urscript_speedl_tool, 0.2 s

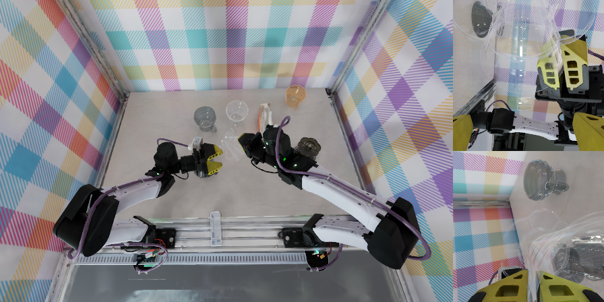R 43 630 405, -62 42 67, 37 90 -22, 5. L -34 661 349, 97 8 21, 5 -99 13, 74. Camera 854, -1 87 50, 100 1 0

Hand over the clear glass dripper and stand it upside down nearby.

speedl(in_tool([0.000, 0.000, 0.000, 0.00, 0.00, 0.00]), a=5) # right
rq_move(255) # right
speedl(in_tool([-0.027, -0.020, 0.101, 0.06, -0.06, -0.04]), a=5) # left
rq_move(53) # left
